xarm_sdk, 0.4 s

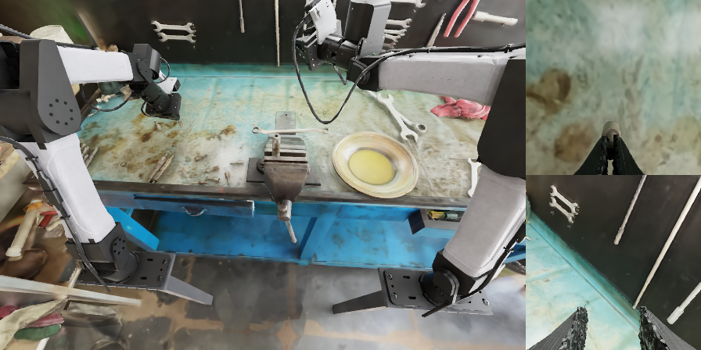R 528 -47 292, 77 62 -13, 63 -71 33, 35. L 476 350 67, 38 -5 -92, 0 -100 6, 6. Camera -87 2 563, 56 6 -83, 7 -100 -3
right.set_servo_cartesian([528.3, -46.7, 291.6, 111.8, -69.5, 108.3])
right.set_gripper_position(320)
left.set_servo_cartesian([475.5, 350.0, 66.9, 176.4, -22.4, 1.2])
left.set_gripper_position(54)

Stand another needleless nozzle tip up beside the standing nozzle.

right.set_servo_cartesian([537.4, -38.2, 273.4, 114.6, -68.4, 107.1])
right.set_gripper_position(328)
left.set_servo_cartesian([476.2, 360.3, 41.7, 179.5, -20.3, 1.5])
left.set_gripper_position(0)
